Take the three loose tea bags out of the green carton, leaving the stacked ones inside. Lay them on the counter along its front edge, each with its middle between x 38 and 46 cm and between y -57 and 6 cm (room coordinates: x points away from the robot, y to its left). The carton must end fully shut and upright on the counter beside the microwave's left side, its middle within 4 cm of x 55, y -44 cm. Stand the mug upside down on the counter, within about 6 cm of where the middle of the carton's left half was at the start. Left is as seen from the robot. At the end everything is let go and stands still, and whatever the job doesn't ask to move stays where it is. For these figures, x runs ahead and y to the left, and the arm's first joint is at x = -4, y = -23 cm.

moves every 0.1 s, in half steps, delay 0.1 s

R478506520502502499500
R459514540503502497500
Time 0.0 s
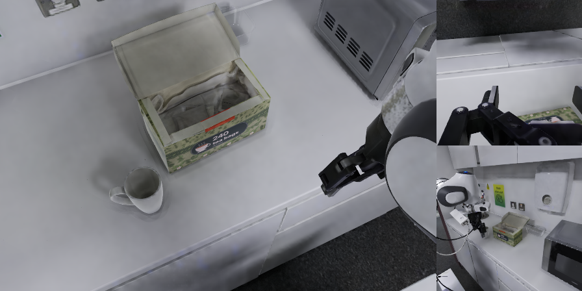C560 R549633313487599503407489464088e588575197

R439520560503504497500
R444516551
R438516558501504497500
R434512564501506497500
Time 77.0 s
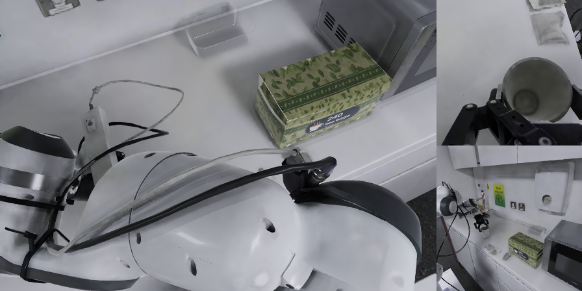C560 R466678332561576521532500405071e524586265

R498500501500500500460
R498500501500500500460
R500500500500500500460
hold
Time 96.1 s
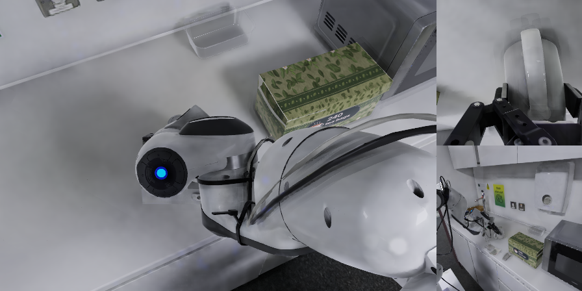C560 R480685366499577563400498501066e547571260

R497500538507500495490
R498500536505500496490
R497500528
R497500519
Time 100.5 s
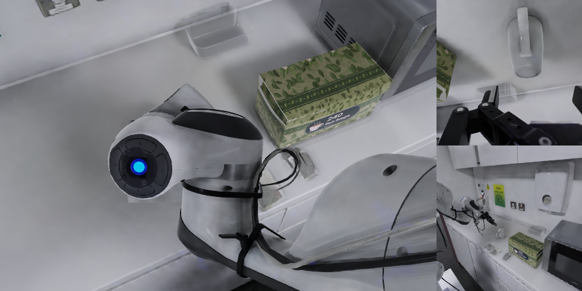C560 R480658357501576565400501501088e563564246

hold
hold
hold
hold
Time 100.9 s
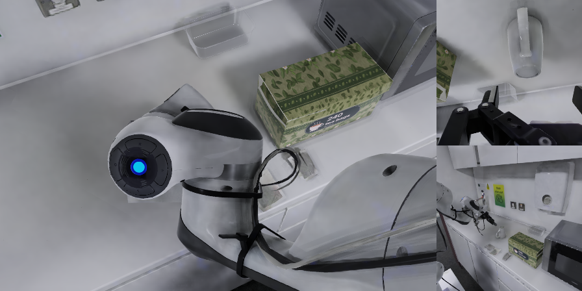C560 R480658357501576565400501501088e563564246

hold
hold
hold
hold
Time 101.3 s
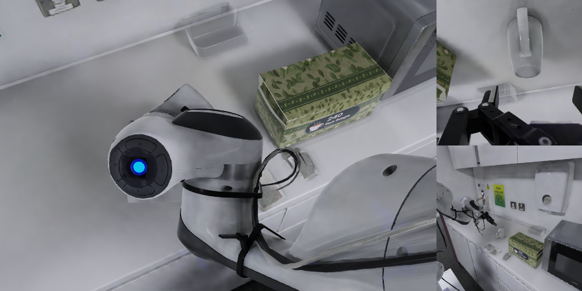C560 R480658357501576565400501500088e563564246

hold
hold
hold
hold
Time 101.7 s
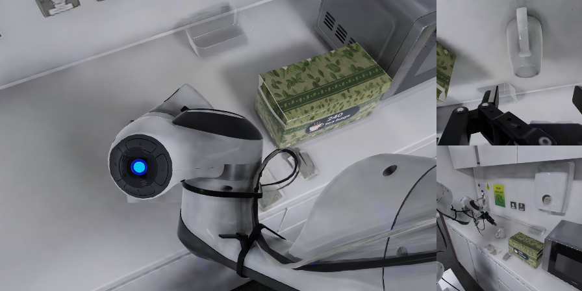C560 R480658357501576565400500500088e563564246

done
